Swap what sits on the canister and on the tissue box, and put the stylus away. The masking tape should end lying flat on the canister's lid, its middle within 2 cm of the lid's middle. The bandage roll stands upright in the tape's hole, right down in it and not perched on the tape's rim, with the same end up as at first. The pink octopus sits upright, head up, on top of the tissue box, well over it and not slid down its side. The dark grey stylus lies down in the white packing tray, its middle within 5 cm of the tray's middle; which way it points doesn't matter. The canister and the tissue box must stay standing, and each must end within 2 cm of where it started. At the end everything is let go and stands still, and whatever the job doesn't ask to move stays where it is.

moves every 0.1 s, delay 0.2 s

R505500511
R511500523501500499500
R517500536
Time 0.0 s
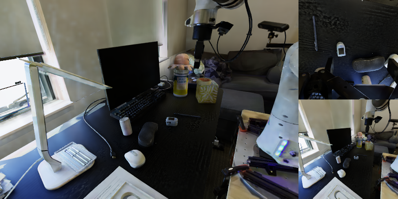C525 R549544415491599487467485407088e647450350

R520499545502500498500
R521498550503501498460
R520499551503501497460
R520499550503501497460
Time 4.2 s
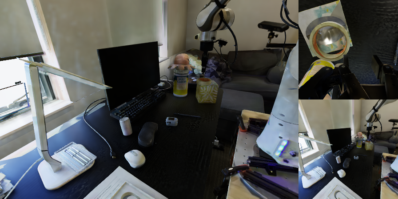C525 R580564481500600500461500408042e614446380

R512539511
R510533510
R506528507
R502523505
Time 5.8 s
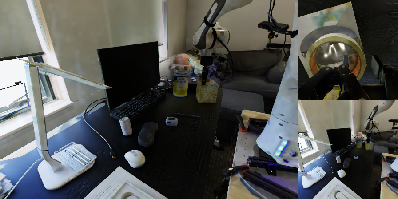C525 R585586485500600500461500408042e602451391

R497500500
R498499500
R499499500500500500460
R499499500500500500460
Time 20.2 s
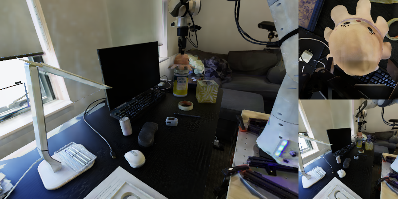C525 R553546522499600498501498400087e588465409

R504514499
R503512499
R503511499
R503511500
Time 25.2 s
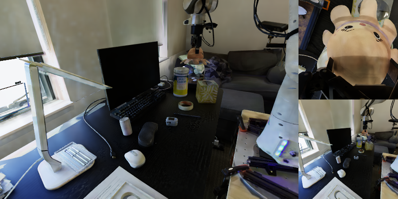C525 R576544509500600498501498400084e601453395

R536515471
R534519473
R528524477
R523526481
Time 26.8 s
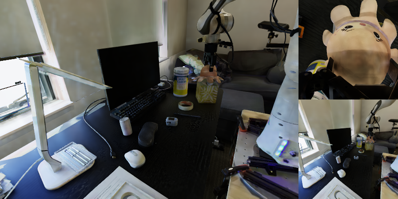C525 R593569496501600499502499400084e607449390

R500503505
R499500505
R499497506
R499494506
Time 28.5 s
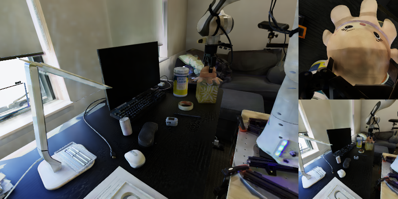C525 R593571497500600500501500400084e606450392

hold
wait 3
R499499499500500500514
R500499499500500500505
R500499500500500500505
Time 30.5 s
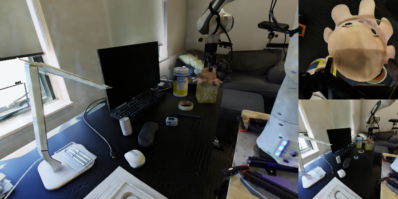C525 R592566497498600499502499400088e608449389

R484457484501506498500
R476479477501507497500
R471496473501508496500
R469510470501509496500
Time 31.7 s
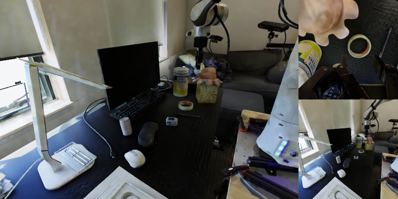C525 R568560477498600497481497402042e613445378

R475529479503510498500
R476533481503510498500
R476536483503510498500
R477540485503509498500
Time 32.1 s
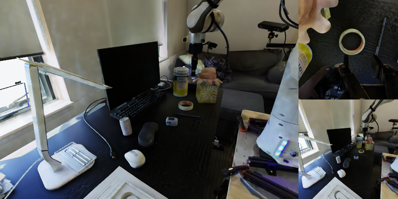C525 R560568469499600497472497404042e611446378

R478543487502509498500
R480547489502508499500
R482547492502507499500
R487538496501505499500
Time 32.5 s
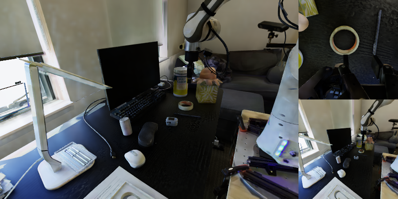C525 R555576464500600498466498406042e607446379

R490534499501504499500
R492530501501503500500
R493528502
R493526501
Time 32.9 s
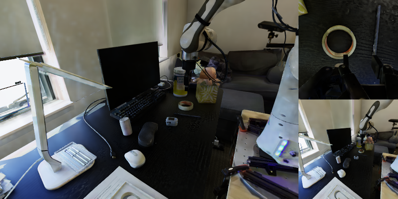C525 R552587461500600499463499407042e601448383

R495524501
R495521501
R496519501
R497518501
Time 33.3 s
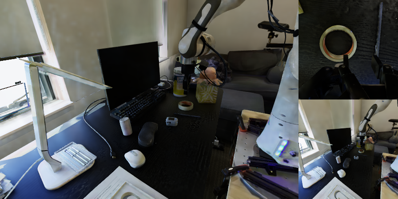C525 R551592461500600499461499408042e597450386

R497518502
R497518502
R497516502
R497513501
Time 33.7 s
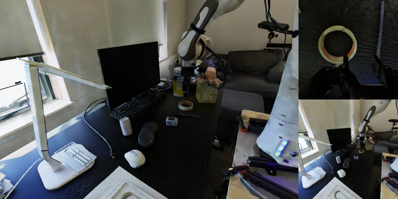C525 R551594461500600499461499408042e595451387

R497510502
R497509502
R497508502
R497508502
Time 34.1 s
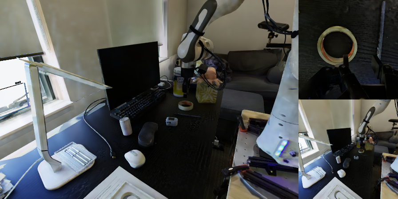C525 R551596461501600499461499408042e594451388

R499508502
R500506502
R502504502
hold
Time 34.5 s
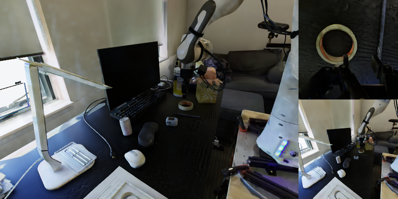C525 R550598461500600500461500408042e593452388

R500498501
R499497500
R498497500
R498497500
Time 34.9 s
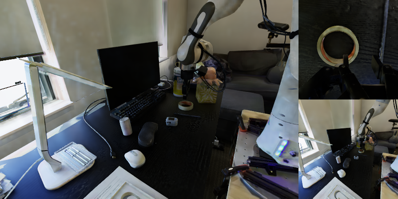C525 R550599462500600500461500408042e593452389

R499497500
R499498500
R500498499
R500498499
R500499498
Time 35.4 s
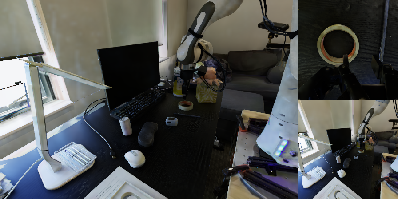C525 R550598462500600500461500408042e593452389

R501509498
R501520498
R501531498
R502539500
R504538501
R504535502
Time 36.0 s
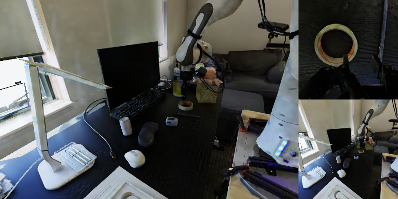C525 R549601461499600499461499408042e591453390

R503530503
R501524504
R500520505
R500517505
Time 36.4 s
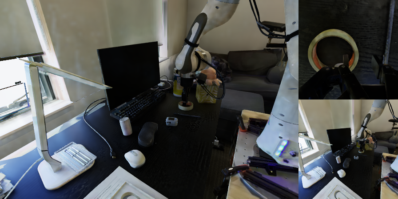C525 R550611460500600499461499408042e586457395

R500516505
R500517504
R500517504
R500517504
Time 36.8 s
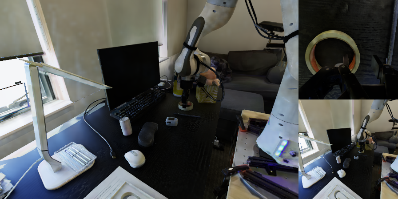C525 R550613461500600499461499408042e585459397

R501514504
R501512504
R501509504
R500507504
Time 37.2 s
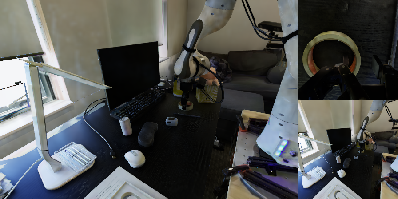C525 R550616461500600499461499408042e583460398

R500507504
R500507504
R501507503501500500460
R501506502501500500460
R501503501500500500460
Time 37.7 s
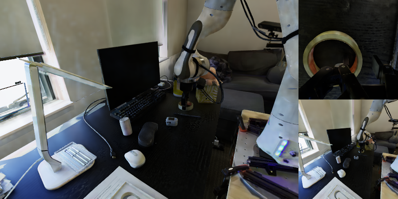C525 R550617461500600500461499408042e583461399

R500501500500500500474
R499498500500500500489
R500499499500500500490
R500499499500500500490
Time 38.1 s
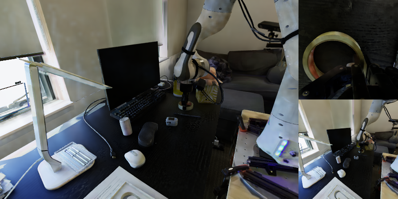C525 R550618462500600500461500408010e583461399

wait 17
R500486499
R500473499
R501453500
R503436501
R505425504
R506421505
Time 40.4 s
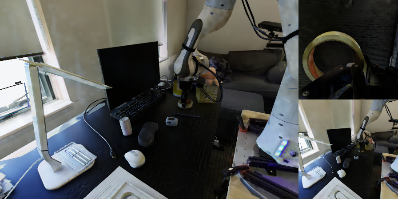C525 R549610463499600500462499408010e586458395

R507423509
R507427514
R507432523
R505435531
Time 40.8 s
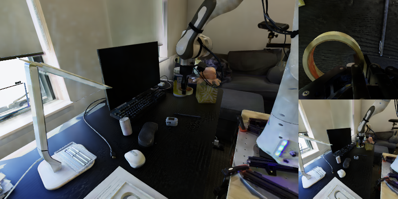C525 R549590465498600499462499407010e596451387

R505444537501501497490
R505451540501501496490
R506460542501501496490
R507466543501501496490
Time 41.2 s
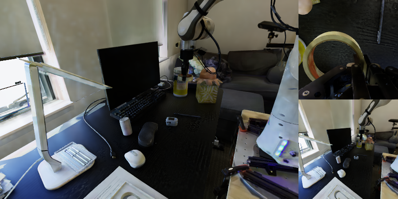C525 R548571471497600499462498407010e604447382

R508472546501500496490
R509477550501500496490
R508483553501500495490
R506486556500500496490
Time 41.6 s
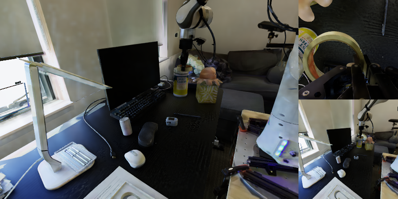C525 R549559480496600500461498408010e604448383

R504491557500500496490
R502494558499500497490
R502499559499500497490
R502504560
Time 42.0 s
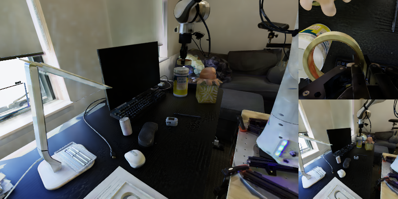C525 R550552494498600500462499408010e599451389

R502513556
R502520550
R501521539
R501522527
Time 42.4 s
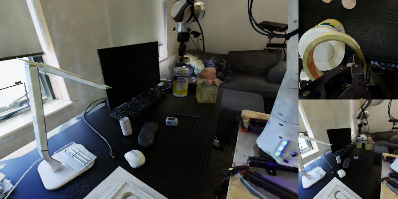C525 R550553507498600500462499408010e594456397

R501520518
R502518513
R502513512
R502512512
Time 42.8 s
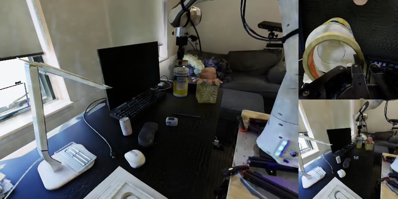C525 R550559511500600499462499408010e590460402

R502512512
R502514512
R502515512
R503517511
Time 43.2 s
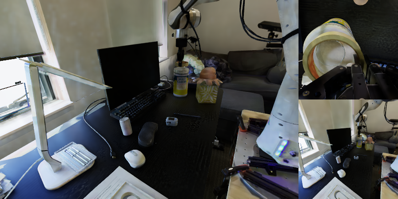C525 R550561511500600499462499408010e589461403

R503515510
R503512510
R503509509
R503507509
